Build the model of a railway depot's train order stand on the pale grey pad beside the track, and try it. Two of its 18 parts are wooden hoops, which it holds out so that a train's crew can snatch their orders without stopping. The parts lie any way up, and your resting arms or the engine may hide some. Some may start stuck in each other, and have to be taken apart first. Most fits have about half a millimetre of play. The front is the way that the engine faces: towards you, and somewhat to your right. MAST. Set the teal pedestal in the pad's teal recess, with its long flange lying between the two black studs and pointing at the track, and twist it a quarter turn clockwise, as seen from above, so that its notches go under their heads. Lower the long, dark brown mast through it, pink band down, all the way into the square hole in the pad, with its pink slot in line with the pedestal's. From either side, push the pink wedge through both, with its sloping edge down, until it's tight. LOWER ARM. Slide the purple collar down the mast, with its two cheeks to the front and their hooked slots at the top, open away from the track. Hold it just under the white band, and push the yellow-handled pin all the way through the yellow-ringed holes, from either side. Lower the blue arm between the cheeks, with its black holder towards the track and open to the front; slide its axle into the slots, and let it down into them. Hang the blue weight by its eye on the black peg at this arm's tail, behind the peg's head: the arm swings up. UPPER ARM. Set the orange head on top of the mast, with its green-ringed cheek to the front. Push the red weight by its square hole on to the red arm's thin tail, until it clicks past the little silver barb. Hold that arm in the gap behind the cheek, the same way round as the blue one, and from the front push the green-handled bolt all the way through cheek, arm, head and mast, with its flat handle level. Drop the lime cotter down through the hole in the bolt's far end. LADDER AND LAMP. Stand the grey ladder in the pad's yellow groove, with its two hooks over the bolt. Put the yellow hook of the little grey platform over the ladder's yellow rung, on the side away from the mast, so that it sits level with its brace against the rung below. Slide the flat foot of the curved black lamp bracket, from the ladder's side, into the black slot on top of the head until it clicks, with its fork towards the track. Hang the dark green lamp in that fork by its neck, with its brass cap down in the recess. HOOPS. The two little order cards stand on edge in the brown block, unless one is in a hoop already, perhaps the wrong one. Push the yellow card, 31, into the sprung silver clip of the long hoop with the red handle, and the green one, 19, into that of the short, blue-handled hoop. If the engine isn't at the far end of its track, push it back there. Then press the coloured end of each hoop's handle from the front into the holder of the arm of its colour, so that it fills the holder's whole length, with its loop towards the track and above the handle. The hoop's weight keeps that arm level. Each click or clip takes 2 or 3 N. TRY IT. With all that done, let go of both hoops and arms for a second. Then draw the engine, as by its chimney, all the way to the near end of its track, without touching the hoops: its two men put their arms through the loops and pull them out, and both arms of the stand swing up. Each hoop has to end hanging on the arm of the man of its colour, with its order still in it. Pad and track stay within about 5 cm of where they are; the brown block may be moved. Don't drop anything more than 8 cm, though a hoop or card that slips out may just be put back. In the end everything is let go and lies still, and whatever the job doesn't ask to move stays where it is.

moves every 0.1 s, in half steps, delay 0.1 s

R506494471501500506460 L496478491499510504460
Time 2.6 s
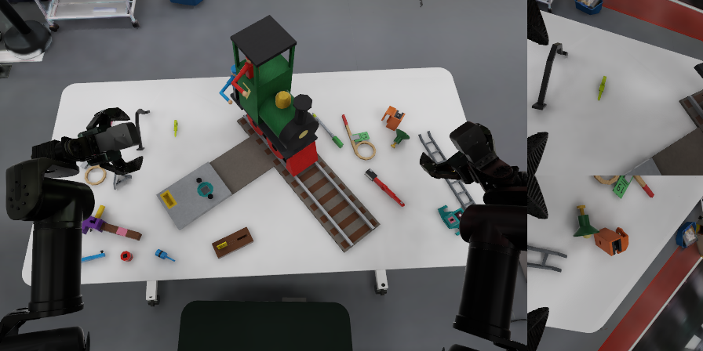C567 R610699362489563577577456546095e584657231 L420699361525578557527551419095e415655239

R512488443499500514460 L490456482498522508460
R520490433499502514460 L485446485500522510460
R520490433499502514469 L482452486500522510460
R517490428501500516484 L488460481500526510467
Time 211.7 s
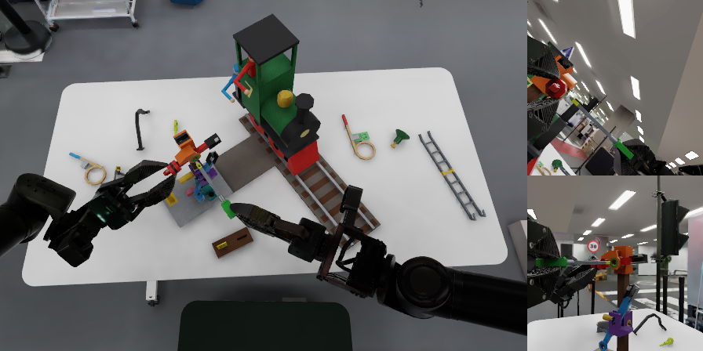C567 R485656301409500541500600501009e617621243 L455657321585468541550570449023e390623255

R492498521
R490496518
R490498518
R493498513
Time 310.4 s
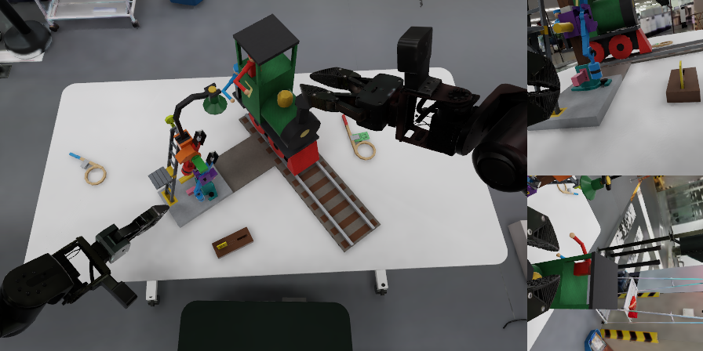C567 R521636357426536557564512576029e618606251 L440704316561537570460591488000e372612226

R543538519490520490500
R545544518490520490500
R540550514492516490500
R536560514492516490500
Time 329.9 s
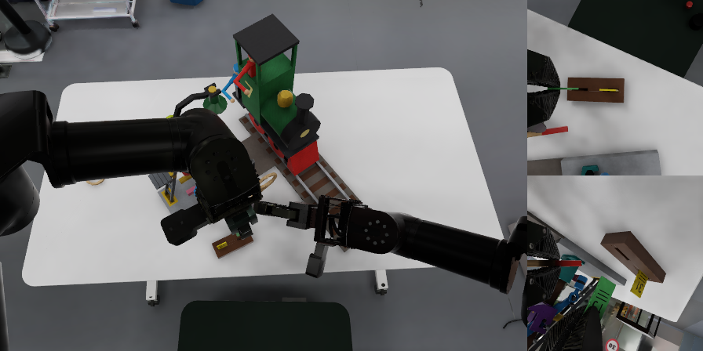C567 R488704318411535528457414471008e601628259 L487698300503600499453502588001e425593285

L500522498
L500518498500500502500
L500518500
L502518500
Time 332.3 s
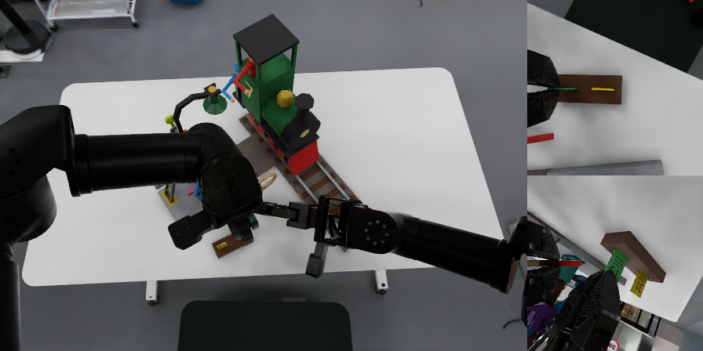C567 R488704318411535528457414471008e601628259 L487708300502600499453502588001e427599285

L500508500
hold
hold
hold
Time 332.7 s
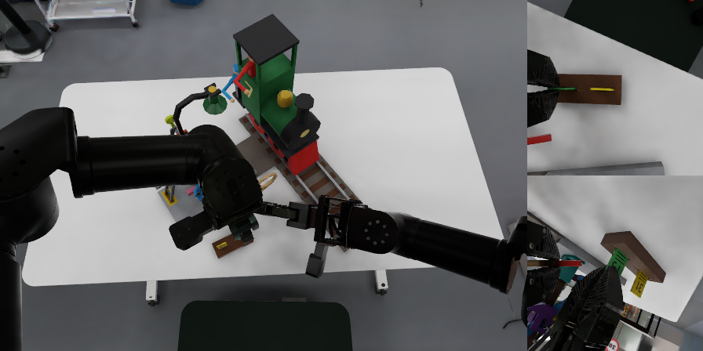C567 R488704318411535528457414471008e601628259 L487709300502600499453502588001e427600285

L500500500500500502517
L500500500500500502517
L498500498500500500514
L496500499500500500506
hold
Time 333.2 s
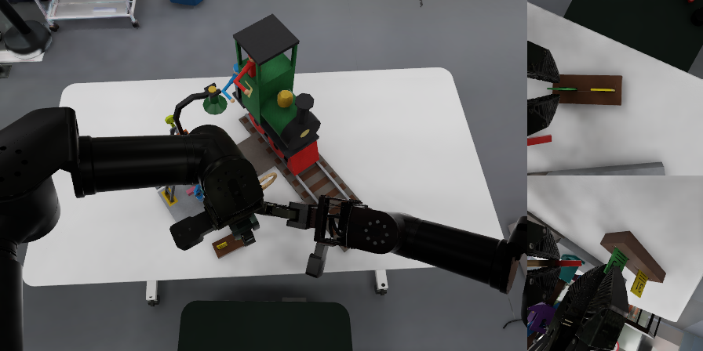C567 R488704318411535528457414471008e601628259 L487709300502600499453502588016e428600285

hold
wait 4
L500484500
L500468500
L491446496
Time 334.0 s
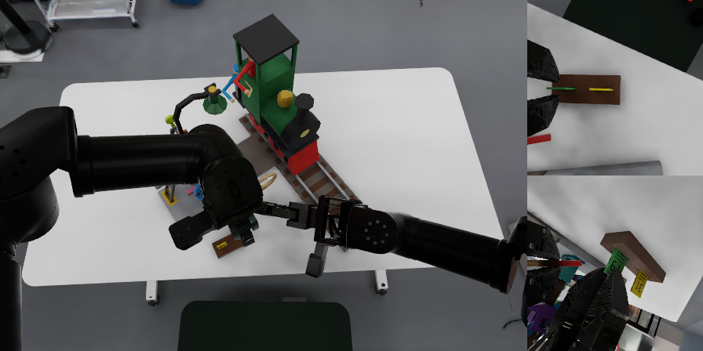C567 R488704318411535528457414471008e601628259 L487708300501600499453502588017e427599285

L479434494
L464450488496502499500
L458474485
L460490486496502499500
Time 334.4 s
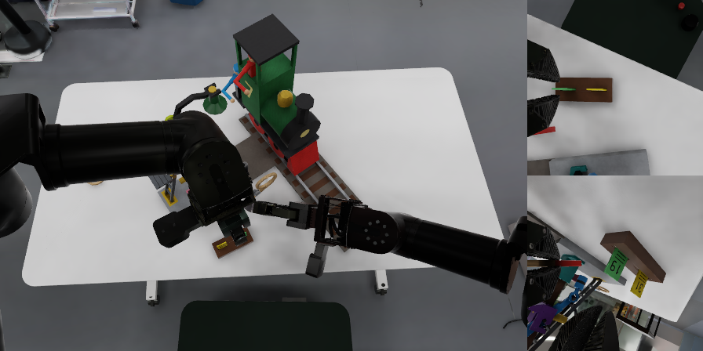C567 R488704318411535528457414471008e601628259 L482698298502600497454503589017e421593284

L468490487
L481492494
L489504496500502498500
L495514497e496496499
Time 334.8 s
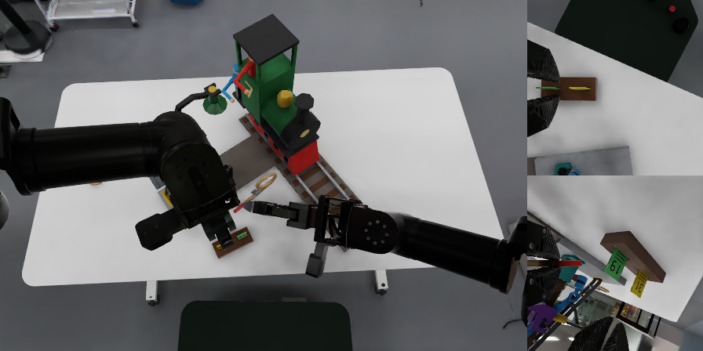C567 R488704318411535528457414471008e601628259 L477697296502600496455505589017e416592283

L495518495e500496500
L495514497
L496512497
L497514495
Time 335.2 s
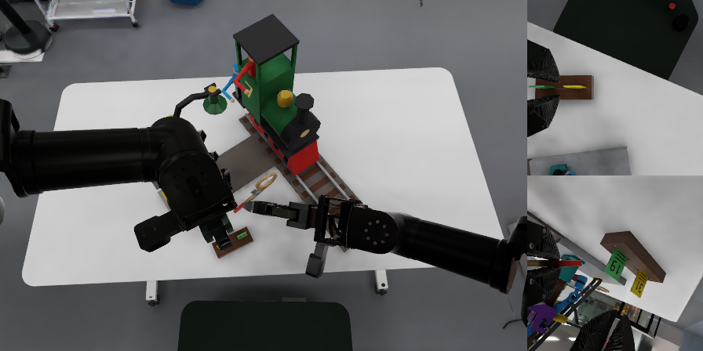C567 R488704318411535528457414471008e601628259 L476699295502600496456505589017e415592282

L497514495
L499508496
L500504498
hold
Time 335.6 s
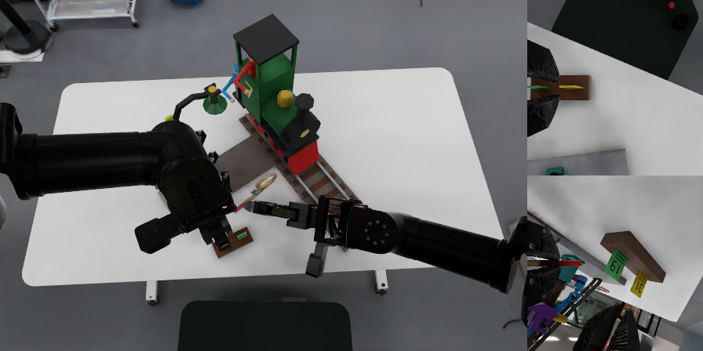C567 R488704318411535528457414471008e601628259 L475701295502600496456505590017e415594282

hold
L500512498
L500522498
L499526496
L500520498
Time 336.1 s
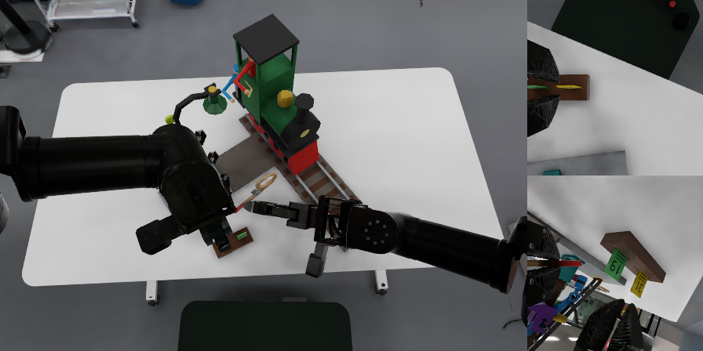C567 R488704318411535528457414471008e601628259 L475704295502600496456505589017e415595282

L502512498
L502512498
L502514498
L500516498
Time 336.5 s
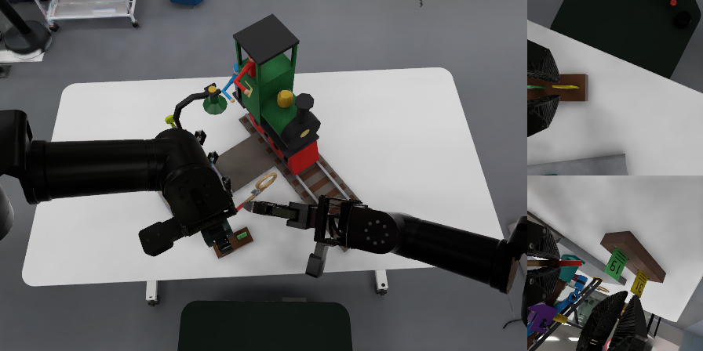C567 R488704318411535528457414471008e601628259 L475707295502600496456505589017e415597282

L500514498
L500510498
L502504498
hold
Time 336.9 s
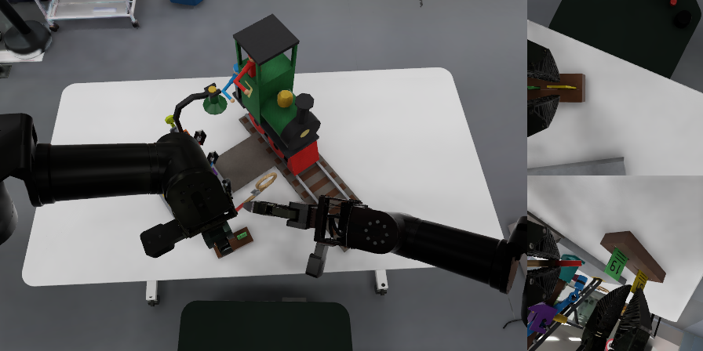C567 R488704318411535528457414471008e601628259 L475709294502600496456505589017e416598282

hold
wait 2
L500500500500498500483
L500500500500498500483
L500500500498500500489
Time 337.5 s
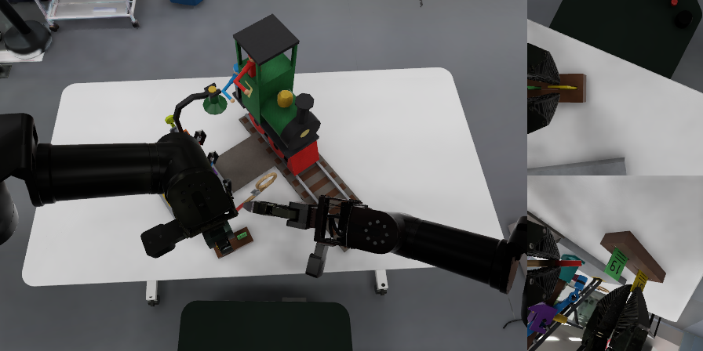C567 R488704318411535528457414471008e601628259 L476709295502600496455505589007e416598282

hold
hold
hold
hold
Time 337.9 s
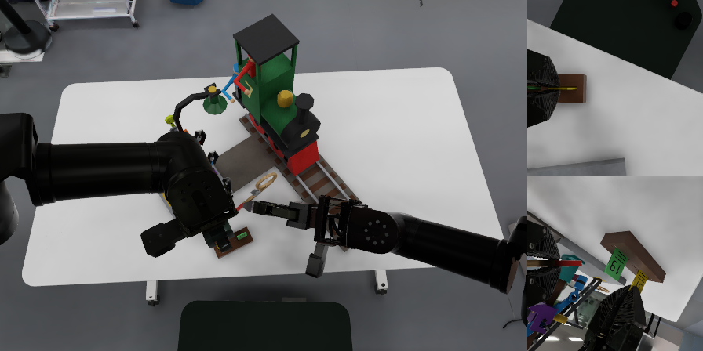C567 R488704318411535528457414471008e602627259 L476709295503600495455506589001e416598282

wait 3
R507476487500496492493 L500492500
R512450474499494485493 L500484500
R518428473501492484493 L500478500
R520426473501492484493 L500476502
R519426475501494486493 L500476502
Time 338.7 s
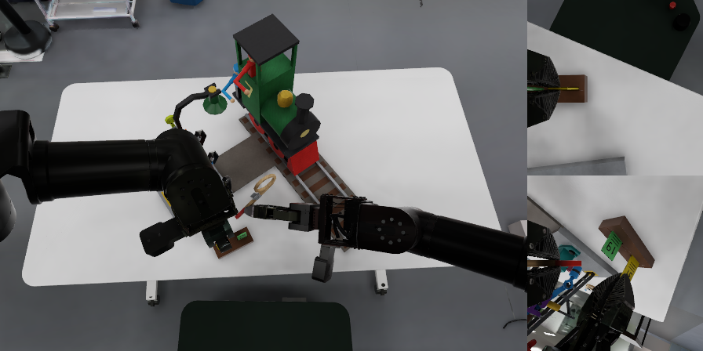C567 R489695312413544523450419470008e607621258 L476706294502600495455506589001e416596282

R517428475501494486493 L500476502
R521416468500492482493 L491456514507494495500
R522402462501490478493 L480436529512488490500
R524390462503490476493 L478420538516482481500
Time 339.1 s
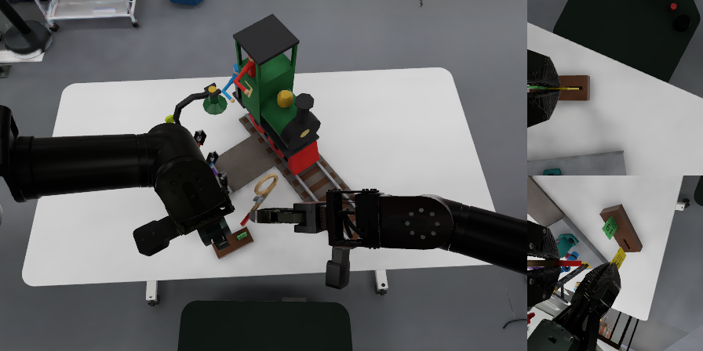C567 R493681304419556518442425468008e614610256 L474700295504600497453505588001e411593280

R525392460503490476493 L482418539519480475500
R514430480503494486493e512474490 L490420529518480473500
R504470499e503498495 L498422520516482473500
L502446511510490482500
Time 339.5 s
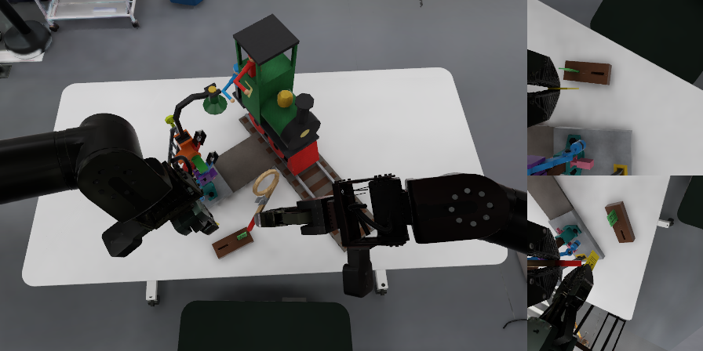C567 R496665298426566514435434464008e618602254 L472685301520597510443503582001e395588270

R504504501 L509446506510492480500
L518434504512490474500
L509446506510490482500
L516448501510492482500
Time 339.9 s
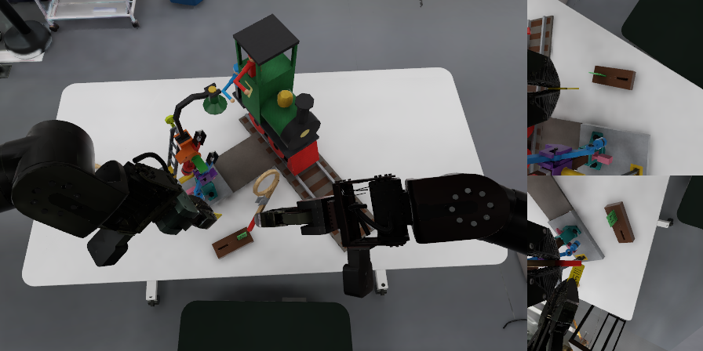C567 R496665298426566514434434464008e618602254 L474674303533592519438507578001e385587260

L527438497511492476500
L521444496509492477500
L524444495509494477500
L530438492509494475500
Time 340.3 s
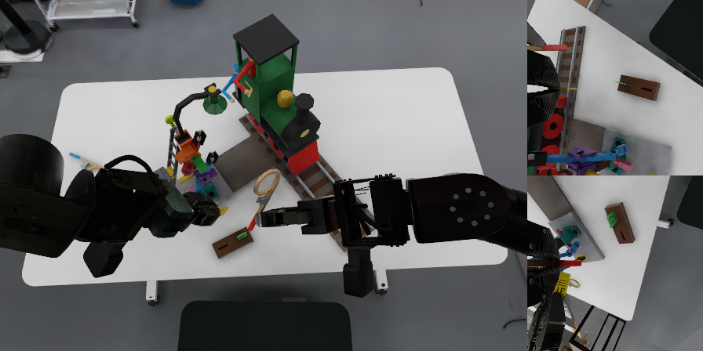C567 R497665298426566514434434464008e618602253 L478663302546585526436511576001e379587252

L526442493508496479500
L524448491506498481500
L522450492506498481500
L520456492506496483500
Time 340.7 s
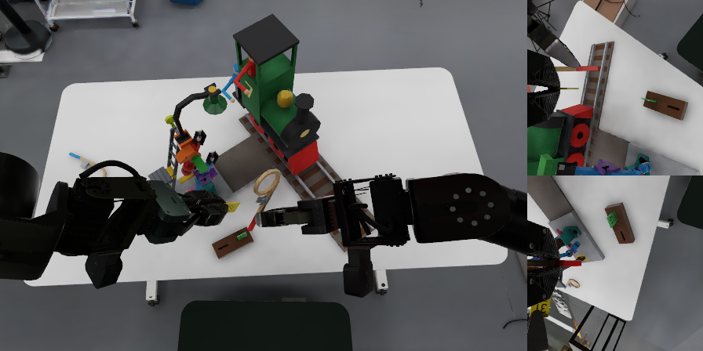C567 R497665298426566514434434464008e618602253 L484652300557576531436517575001e375588245

L516464493505496487500
L513472495504498491500
L509482498503500495500
L510490500501500494500
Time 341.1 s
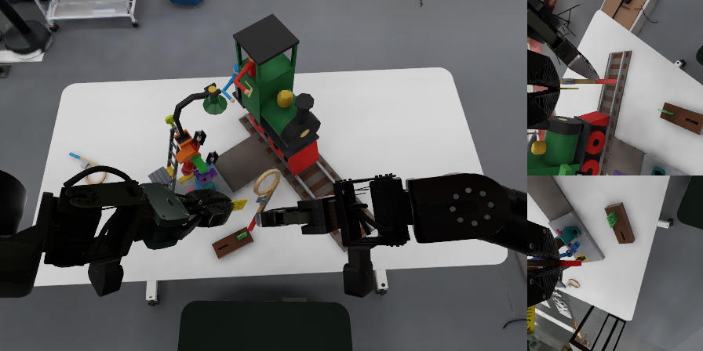C567 R497665298426566514434434464008e618602253 L487646299562570535436520575001e374588242

L514496503
L514500503503498496500
L516502503
L514502501501500496500
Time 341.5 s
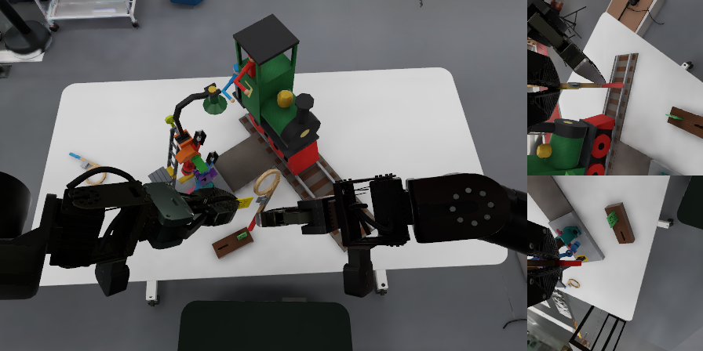C567 R497665298426566514434434464008e618602253 L490645300564568536437521574001e374588242

L514500503
L506500501
hold
hold
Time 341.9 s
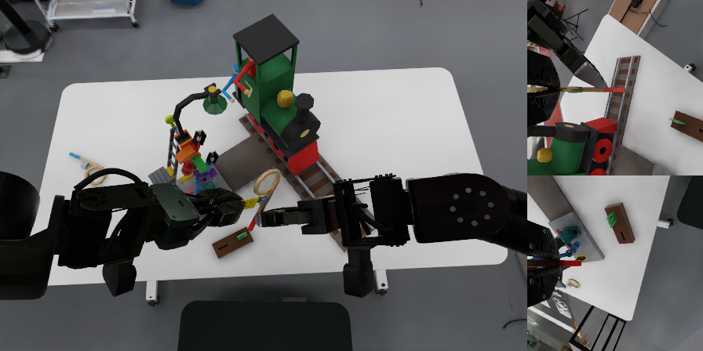C567 R497665298426566514434434464008e618602253 L492645300565567536437522575001e374589243

hold
L501502504
L505506507
L509510508
L509510506
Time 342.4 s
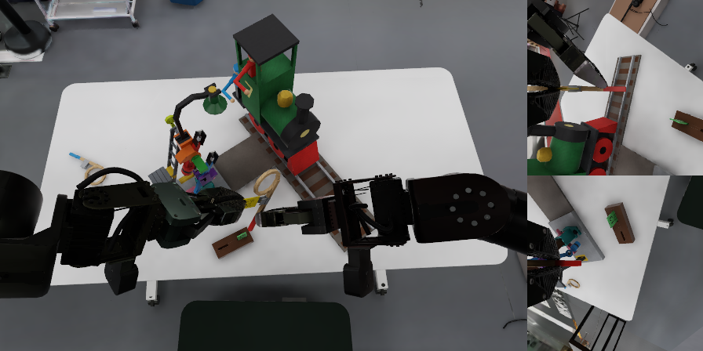C567 R497665298426566514434434464008e618602253 L492646300565567536437522575001e375589244

L509510506
L509510506
L507508504
L507508504
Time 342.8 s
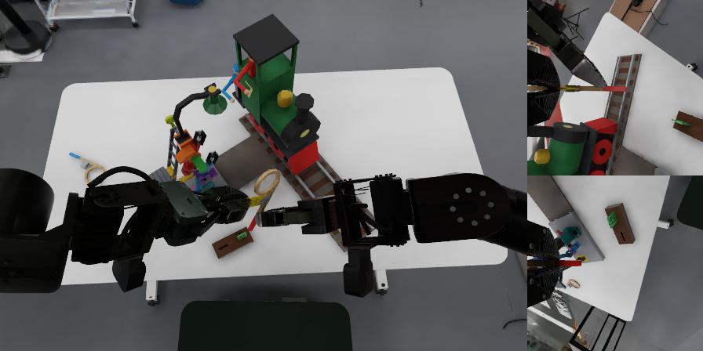C567 R497665299426566514434434464008e618602253 L494648302565567536437522575001e376590247

R496498497 L509512504
R496498497 L509510504
L506506501
hold
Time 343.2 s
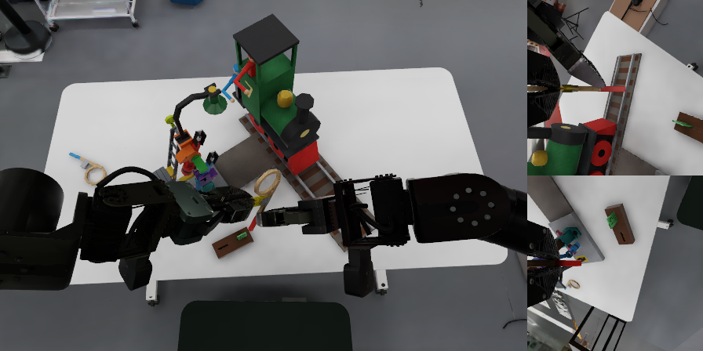C567 R497666299426566514434434464008e618602253 L496650302565567536437522575001e377590249

hold
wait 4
L500500500500498502514
L500500500500498502514
L500500500500500500511
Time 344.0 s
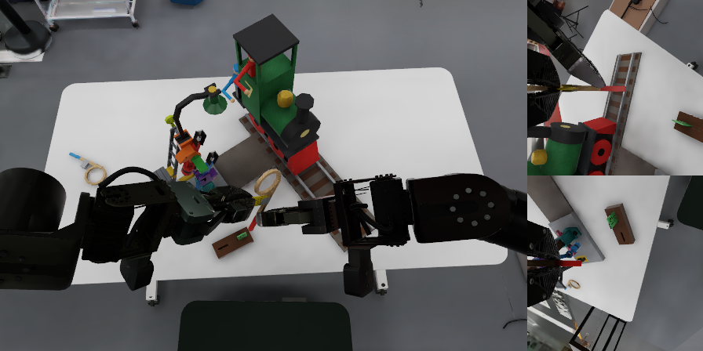C567 R497665298426566514434434464007e618602253 L496650302565567536436521574006e377590249

R505504505 L500498500500500500505
R505502505
R505502505
R503502505
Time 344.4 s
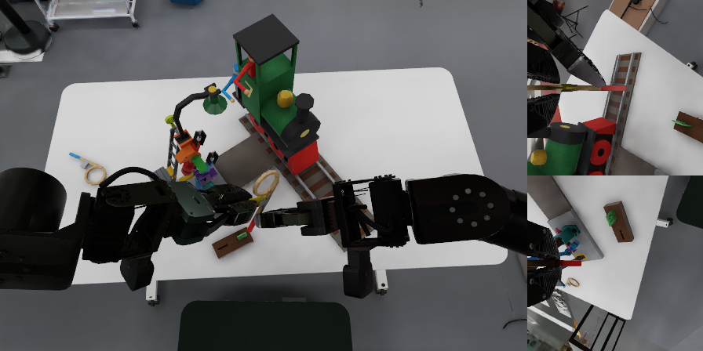C567 R496665298426566514435434464007e618602253 L496650302565567536436521574014e377590249

hold
hold
hold
L486486491
L471470484
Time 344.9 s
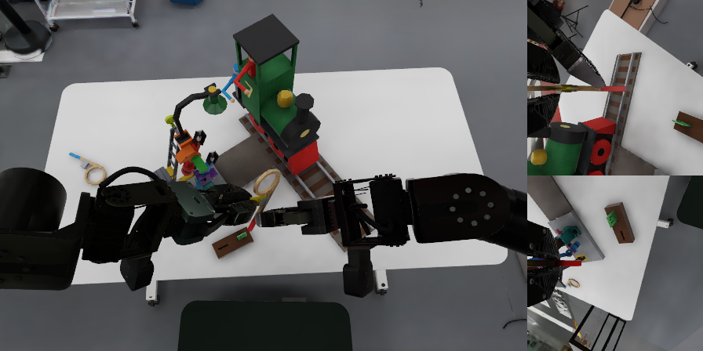C567 R497665298426566514434434464008e618602253 L495649302565567536436521574014e377590248

L462450484
L464438488
L471442494503500496500
R483472525512504500493 L482422509503498495500
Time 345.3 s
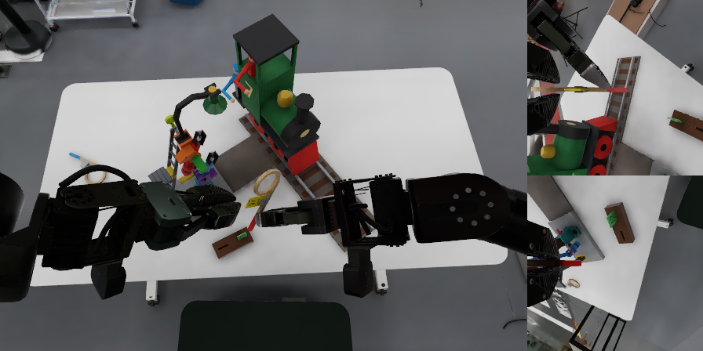C567 R497665298426566514434434464008e618602254 L489640299565567536436522574014e373587241

R463444552526508501493 L489402516503496496500
R447422561534508503493 L492384529505496495500
R447424559533508501493 L494384529506498493500
R447424559533508501493 L490390541506496491500
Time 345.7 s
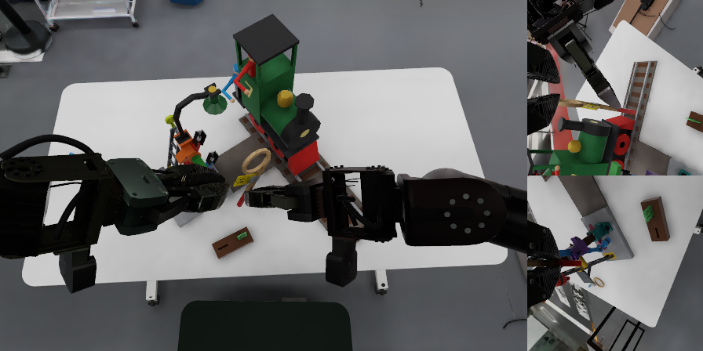C567 R491655309428562530431441458008e615602257 L486622301566565537436523573014e373582239

R445424558533508501493 L488394549506494489500
R453442548524504501493 L484420558505492487500
R460460535516502501493 L484444560505492485500
R470470537514504501493e472512525 L481460561505492485500
